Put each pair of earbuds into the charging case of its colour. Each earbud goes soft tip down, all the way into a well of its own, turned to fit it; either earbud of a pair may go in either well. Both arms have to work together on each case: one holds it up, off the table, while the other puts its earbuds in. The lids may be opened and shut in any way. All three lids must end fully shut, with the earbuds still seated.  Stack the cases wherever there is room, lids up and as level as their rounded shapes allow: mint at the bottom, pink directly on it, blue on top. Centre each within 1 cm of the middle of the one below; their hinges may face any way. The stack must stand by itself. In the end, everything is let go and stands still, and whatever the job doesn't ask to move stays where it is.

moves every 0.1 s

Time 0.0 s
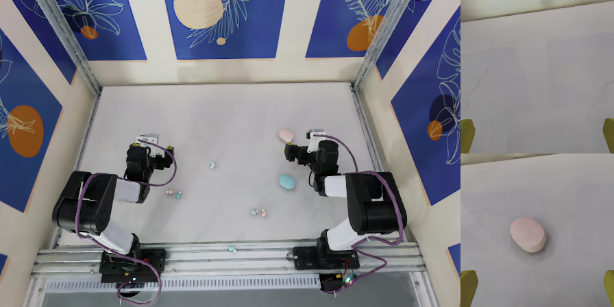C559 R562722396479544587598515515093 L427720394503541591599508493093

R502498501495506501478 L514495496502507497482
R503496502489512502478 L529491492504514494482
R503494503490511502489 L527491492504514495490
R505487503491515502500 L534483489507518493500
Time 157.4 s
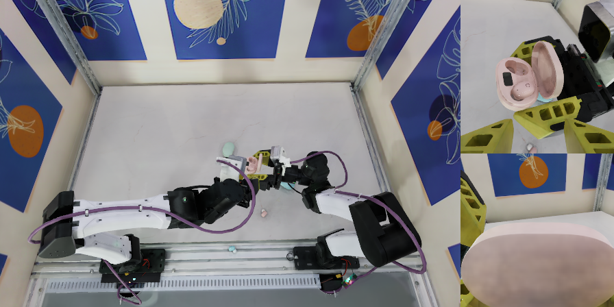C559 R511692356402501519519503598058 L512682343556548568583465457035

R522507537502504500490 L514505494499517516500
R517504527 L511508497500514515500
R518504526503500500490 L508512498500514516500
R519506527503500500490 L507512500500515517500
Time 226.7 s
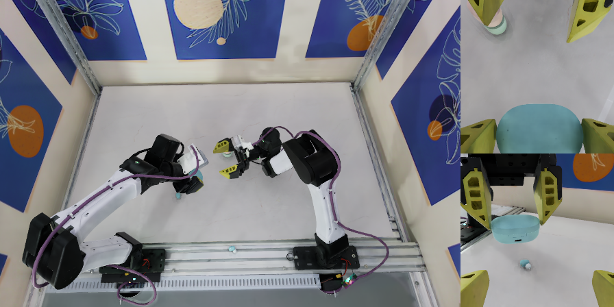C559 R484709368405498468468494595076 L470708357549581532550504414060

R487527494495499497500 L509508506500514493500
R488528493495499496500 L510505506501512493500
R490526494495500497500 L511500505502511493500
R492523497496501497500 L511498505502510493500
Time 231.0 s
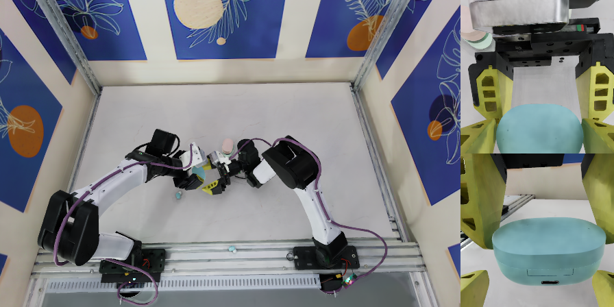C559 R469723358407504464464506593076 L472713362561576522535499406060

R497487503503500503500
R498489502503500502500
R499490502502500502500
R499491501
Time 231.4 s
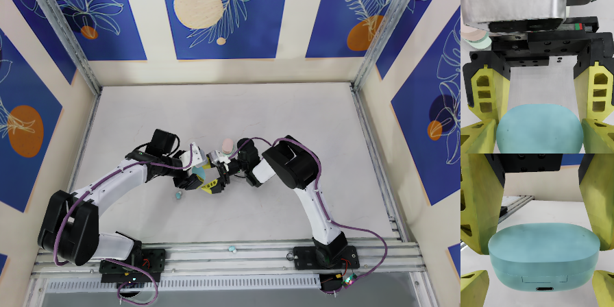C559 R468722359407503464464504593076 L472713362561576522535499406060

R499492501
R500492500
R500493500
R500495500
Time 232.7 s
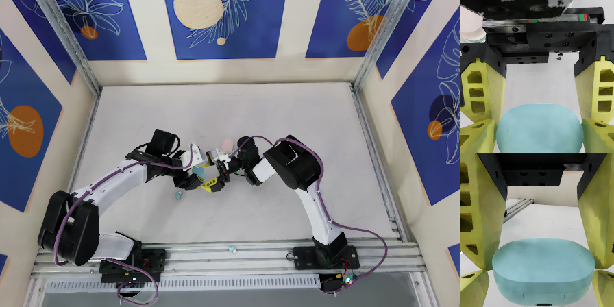C559 R468719359407502464464502593076 L472713362561576522535499406060

R500502500
hold
hold
hold
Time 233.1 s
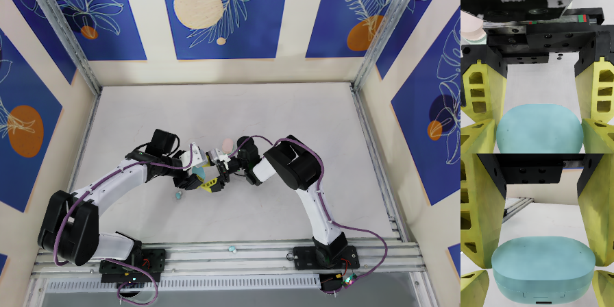C559 R468720359407503464464503593076 L472713362561576522535499406060

hold
hold
R500500501501500500460
R500500501501500500460
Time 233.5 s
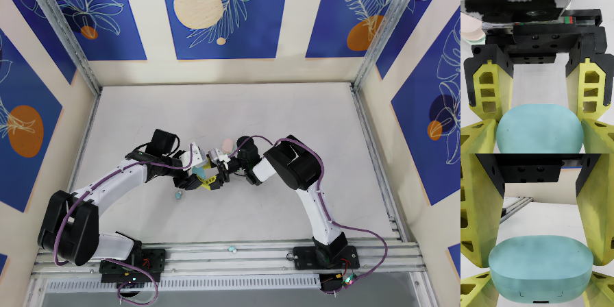C559 R468720360407504464464502593058 L472713362561576522535499406060

R500500500500500500460
R501499500500500500460
R501499500500499500460
hold
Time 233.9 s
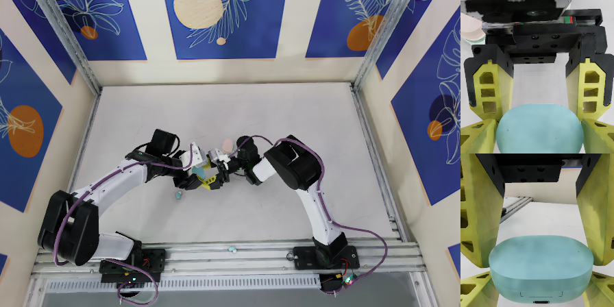C559 R468720360407504464464502593058 L472713362561576522535499406060

hold
hold
hold
L500500500500500500514
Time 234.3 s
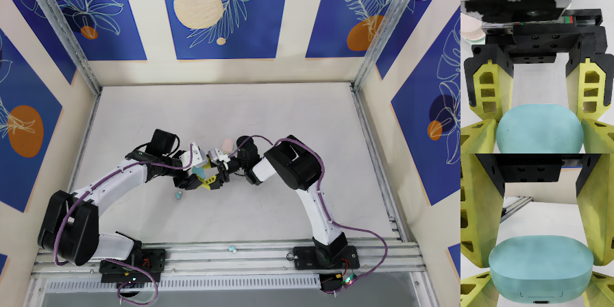C559 R468720360407504464464502593058 L472713362561576522535499406061

L500500500500500500513
L500500500500500500509
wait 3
L499498500
L497496499
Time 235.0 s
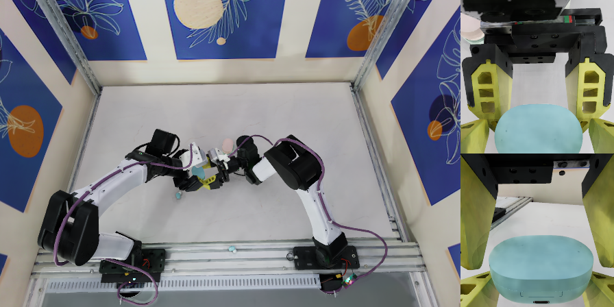C559 R468720360407504464464502593058 L472713362561576522535499406072

L492490497
L487485495500501499500
L483487492500501495500
L483494488500502491500
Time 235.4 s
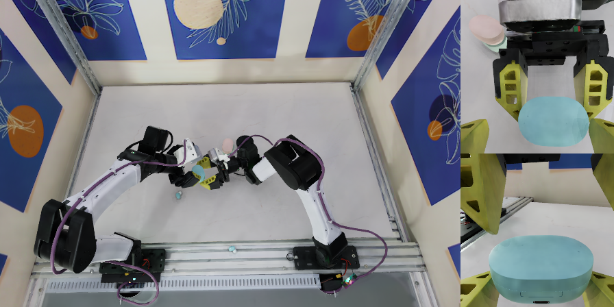C559 R468719360407504464464502593058 L468707364562573529538504408072

L487504483501504486500
L491515480501505482500
L495517483504506478460
L498511490508506475460
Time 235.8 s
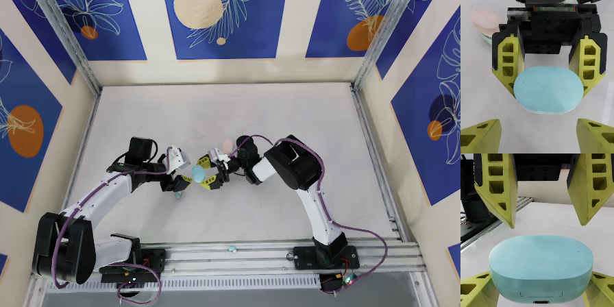C559 R468719360407504464464502593058 L463712360572563530540498409043

L499505493511506474460
L500501494513506473467
L503497495511506479477
L503498494509506481500
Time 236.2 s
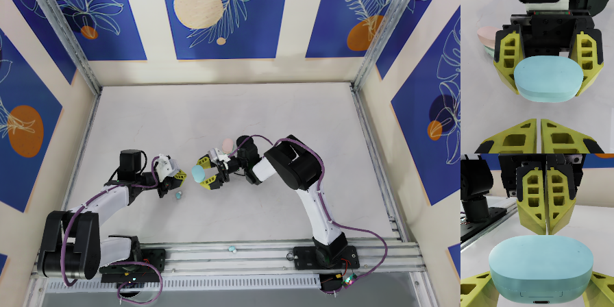C559 R468719360407504464464502593058 L461714359583543535539499408000

L503498494508505481500
L503503493505504484500
L507503493503504487500
L510497497503504491500
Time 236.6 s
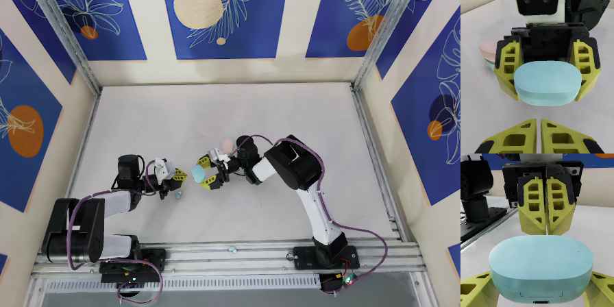C559 R468719360407504464464502593058 L461714360588531537538500408000

L511497497502503494500
L511501495499503496500
L509506491497503497500
L505510491495502498500
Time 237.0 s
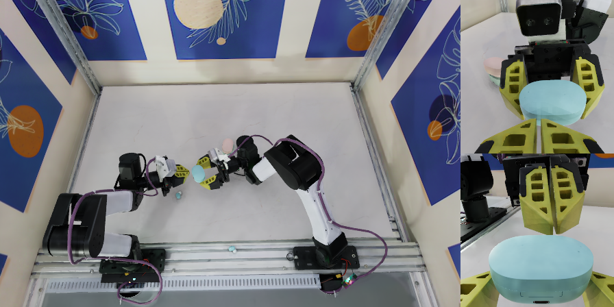C559 R468719360407504464464502593058 L463711361589526537537503407000

L503511491495502499500
L503512490495502499500
L503512490495502499500
L503512490495502500500
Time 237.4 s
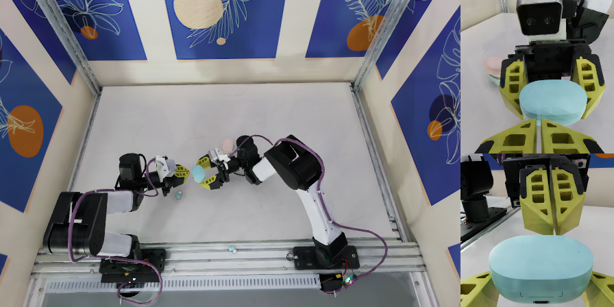C559 R468719360407504464464502593058 L463712361589526537537502407000

L502510490496502500500
L502505493497501500500
L501504495
L501502497
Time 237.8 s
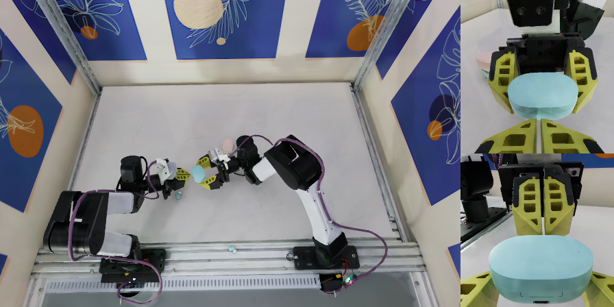C559 R468719360407504464464502593058 L464714359590527535537500407000

hold
hold
L503499498499501498500
L507497498498502496500
L509496500499502496500
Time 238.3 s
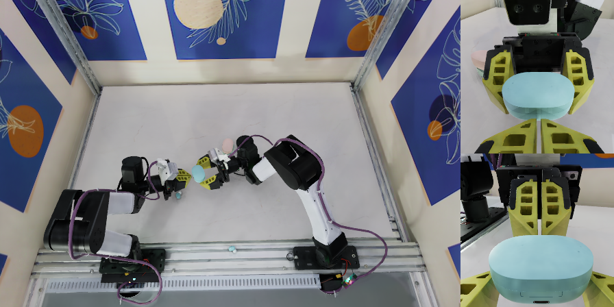C559 R468719360407504464464502593058 L465714358591526533536496407000

L510493503
L507490505503500498500
L506488505504500499500
R498501499 L506485506504500500500
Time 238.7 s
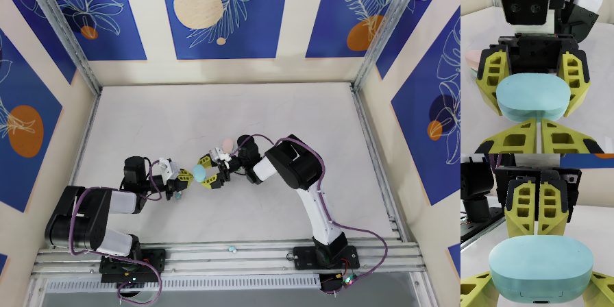C559 R469719360407504464464502593058 L466714358591526533535493407000

R497501499 L507481506505500500500
R497501499 L509478507505500500500
R497501498 L511476508506501499500
R497502498 L513473509506502499500
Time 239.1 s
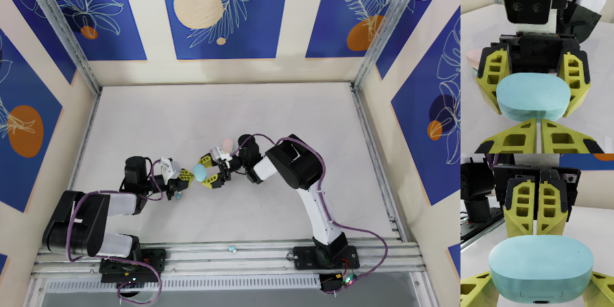C559 R469719360407503463463501593058 L467714359590528534538492408000

R496503498 L515471510507502498500
R495503497 L515467510508503498500
R493504495 L515464509508504498500
R492505494 L512461507509504497500
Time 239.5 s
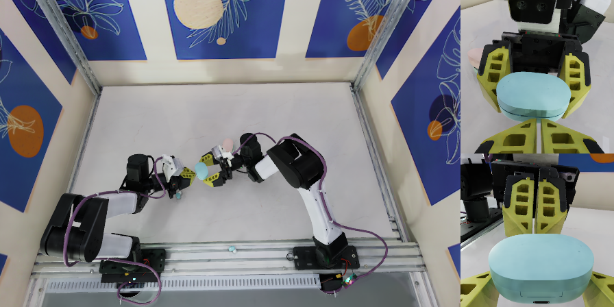C559 R470718362407503464464500593058 L468712360589530535540489409000

R492505493 L511458506510505497500
R491506492 L510462506511505497500
R492506493 L507473505508503497500
R498506500498502498490 L502486504503501499500
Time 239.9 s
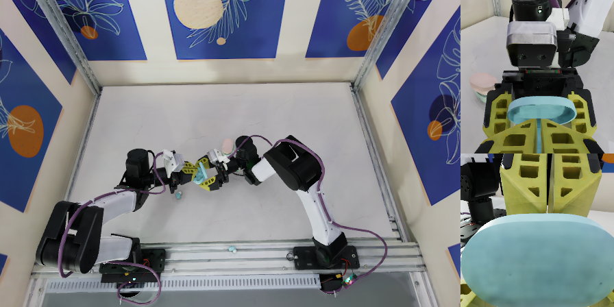C559 R467718357408503461461500592058 L471705360591525533535495407000

R503506507498503498490 L501490503
R503505506498503499490 L501490503
R504505505 L501489504503500499500
R503504504 L501489504503500499500
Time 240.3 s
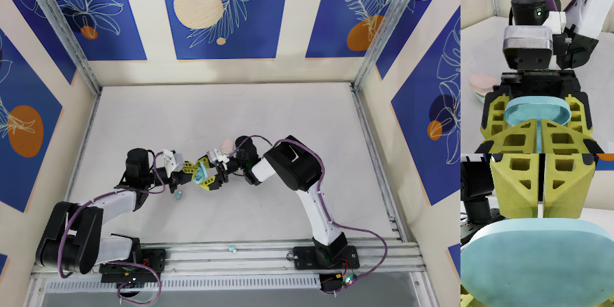C559 R467719359407503463463501593058 L471704360591525533535495407000

R503504502 L500491503
R501503500 L500495502
R500503498
R500502499
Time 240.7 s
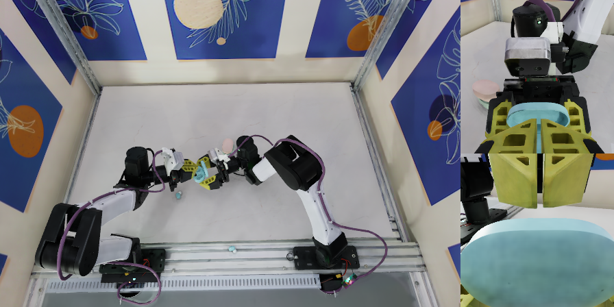C559 R468719359407503464464501593058 L471702361591524533535497406000

R500503499
R500503499
R500504499
R500504499
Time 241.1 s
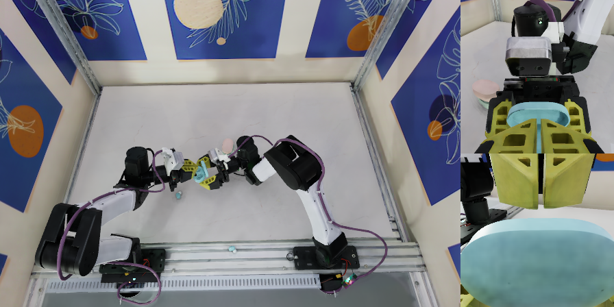C559 R468719359407503464464501593058 L471702361591524533535497406000

R500503499
hold
hold
hold
L485499499499497502536
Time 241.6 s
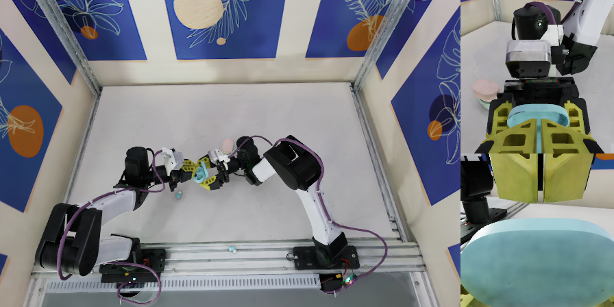C559 R468719359407503464464501593058 L471702361591524533535496406007

L470497497498495504536
L473496497499496504522
L472505495497495508500
L472520491493494512500
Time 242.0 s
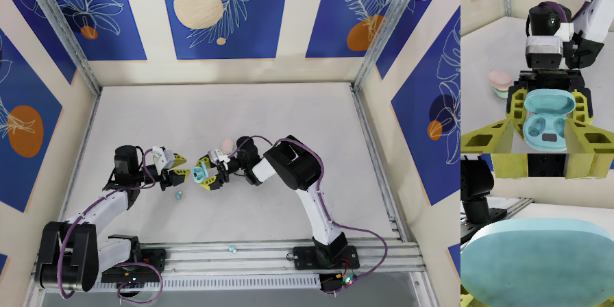C559 R468719359407503464464501593058 L463700361588528539541496409035

L468533486492494516500
L469539482493495518500
L474541481493497517500
L476543478493499518500
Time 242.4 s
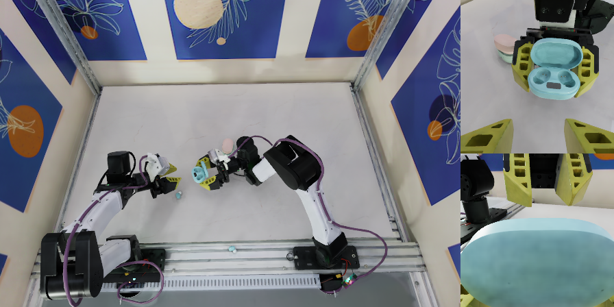C559 R468719359407503464464501593058 L454709357581542541547495412035

L477544477494501519500
L480542476494503519500
L482540477493504518500
L484537478492504517500
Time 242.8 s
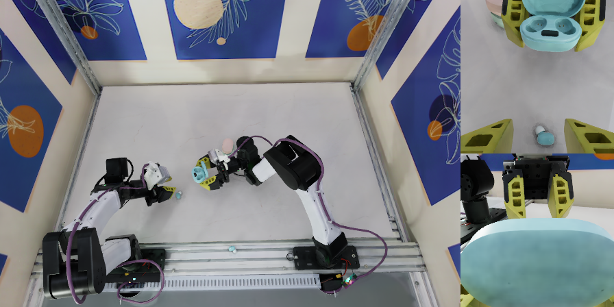C559 R468719359407503464464501593058 L449718353574556537546499411035

L485532480492504516500
L487525484494503513500
L490522488495502510500
L493519492496501508500
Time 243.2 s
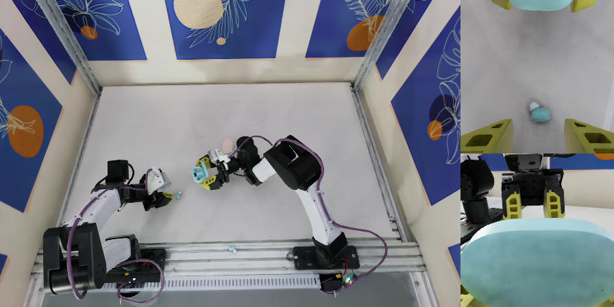C559 R468719359407503464464501593058 L447724350568565533544500410035

L495519493496501507500
L497518493497501506500
L497519493497501506500
L498520493497502505500
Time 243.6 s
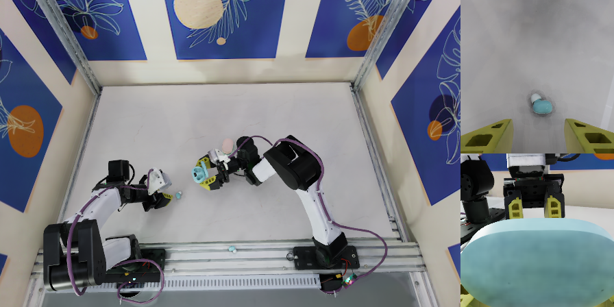C559 R468719359407503464464501593058 L446726350566568532545499411035

L499519493498502505500
L499516493498502504500
L500512493500502503500
L500510494
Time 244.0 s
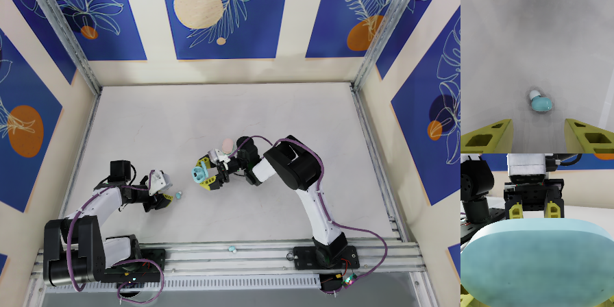C559 R468719359407503464464501593058 L446728350565570531545499411035

L500510494
L500510494
L500509494
L499506497
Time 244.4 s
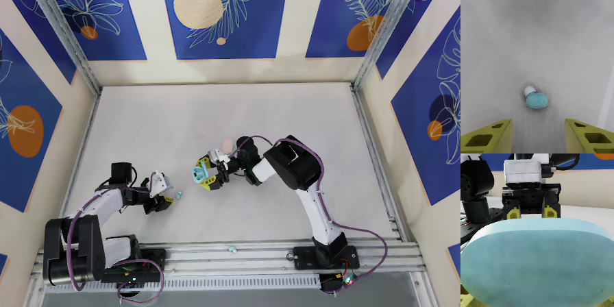C559 R468719359407503464464501593058 L446730348564571530544499410035

L499503499
hold
hold
hold
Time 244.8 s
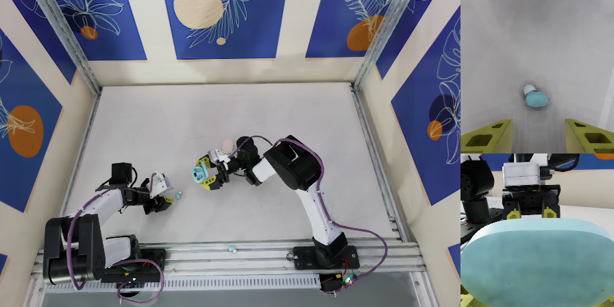C559 R468719359407503464464501593058 L446731348564571530543500410035

L505503502
L510507505
L510506505
L508506507498497500495
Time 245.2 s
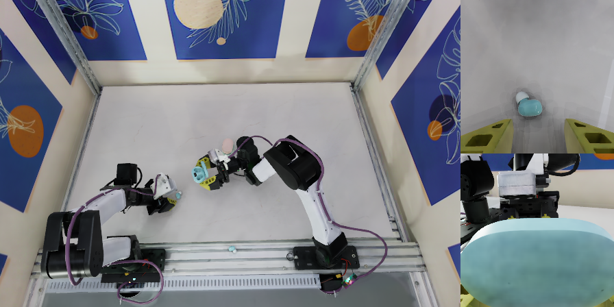C559 R468719359407503464464501593058 L449733348564571528540500408034

L506505510499496500495
L506505508499497499500
L504506507499497499500
L502506506499497499500
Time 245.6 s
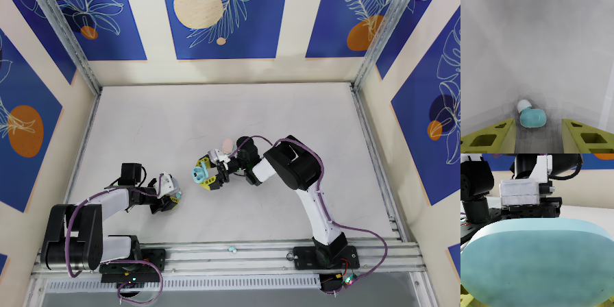C559 R468719359407503464464501593058 L450735350564572528541500409031

L502505505499497499500
L501505504499497499500
L501506503
L500505503
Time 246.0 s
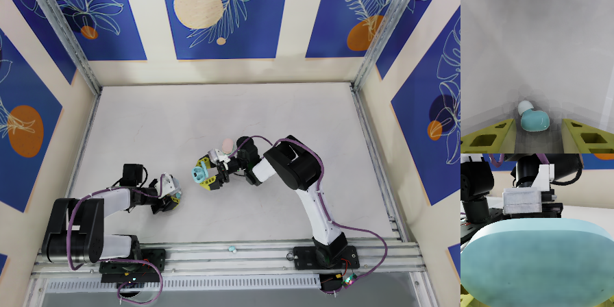C559 R468719359407503464464501593058 L450738350564572528541499409031

L500503502
L500500503
hold
hold
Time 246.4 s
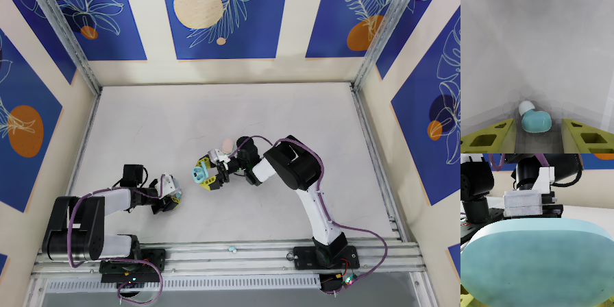C559 R468719359407503464464501593058 L450738350564571529541500409031

hold
L500500501499498499495
L500500500499499500495
L500500500500499500493
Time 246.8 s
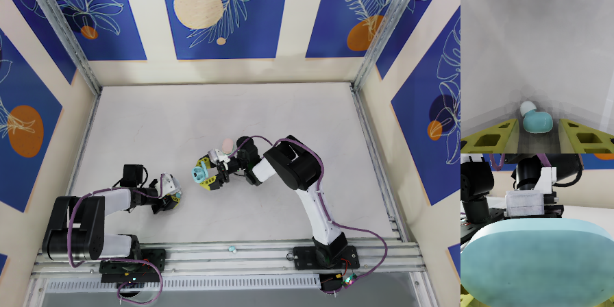C559 R468719359407503464464501593058 L450738351564571529543499410026

L500500500500500500493
L500500500500500500493
L501500499500500500493
L501500499500500500493
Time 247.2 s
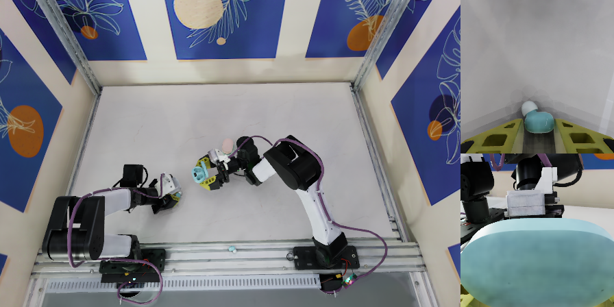C559 R468719359407503464464502593058 L450738351564571530543499410020

L501500499500500500495
L500500499500500500495
L500500499500500500506
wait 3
L500490499498499500500
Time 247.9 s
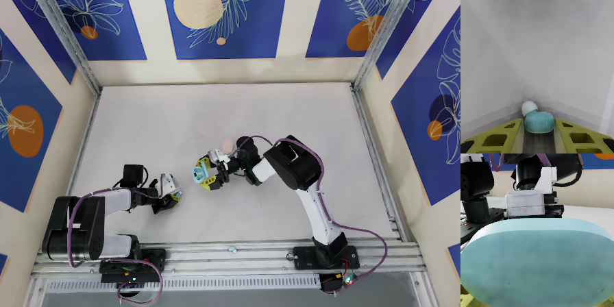C559 R468719359407503464464502593058 L450738351564571530543499410020

L500480499496498500500
L501475499490495500500
L501474501485493499500
L502477499479490499500
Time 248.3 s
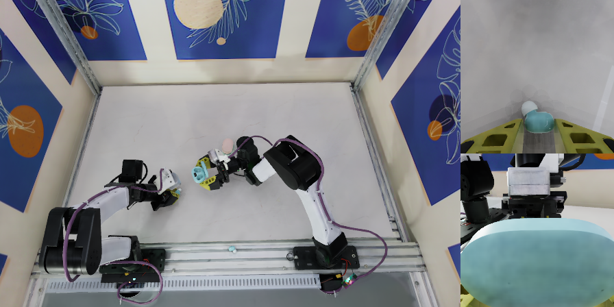C559 R468719359407503464464502593058 L451731352563573528547494412020

L501480495475488499500
L502479493473486499500
L502477493473485498500
L503476493472484498500
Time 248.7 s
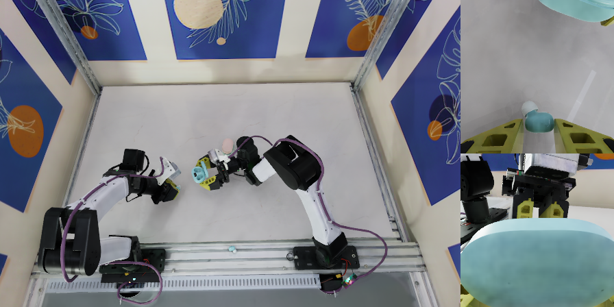C559 R468719359407503464464502593058 L452725352561577520557475422020

L504474493472484498500
L506473493472484498500
L506472493472483497500
L506473493472483497500
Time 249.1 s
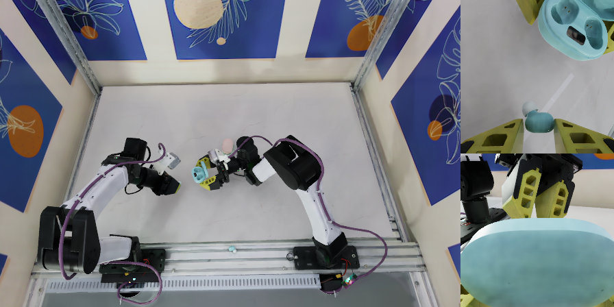C559 R468719359407503464464502593058 L454717352561578513567458438020

L507472494471483497500
L509472495471483496500
L510472495472483496500
L510474494472484495500
